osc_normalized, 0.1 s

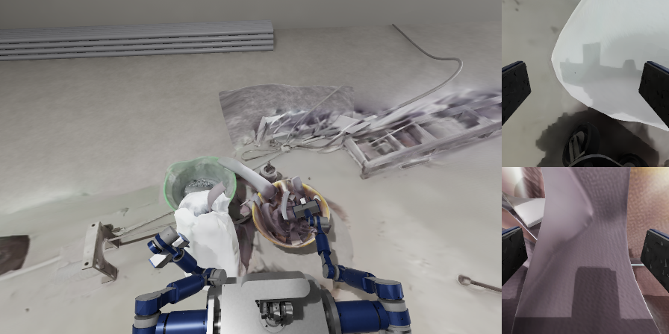R 709 -309 191, 79 -10 -61, 11 -95 31, 86. L 327 393 412, 28 -1 -96, 63 -75 20, 86. Camera -89 51 1510, 65 -2 -76, -5 -100 -2

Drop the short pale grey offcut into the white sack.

[0.000, 0.000, 0.000, 0.000, 0.000, 0.000, -1.00, 0.000, 0.000, 0.000, 0.000, 0.000, 0.000, -1.00]
